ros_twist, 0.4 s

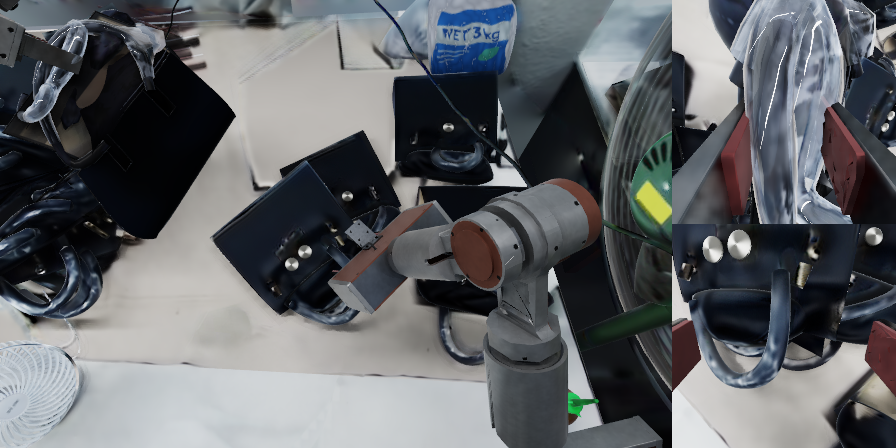R 517 -88 175, 33 34 -88, 71 -70 0, 83. L 695 291 404, 38 -41 -83, -58 -81 13, 27. Camera 292 -86 730, 45 6 -89, 3 -100 -5

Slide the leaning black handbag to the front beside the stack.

right_twist: {linear: {x: 0.016, y: 0.030, z: -0.080}, angular: {x: -0.02, y: -0.01, z: 0.06}}
right_gripper: {position: 0.056}
left_twist: {linear: {x: 0.000, y: 0.000, z: 0.000}, angular: {x: 0.00, y: 0.00, z: 0.00}}
left_gripper: {position: 0.000}
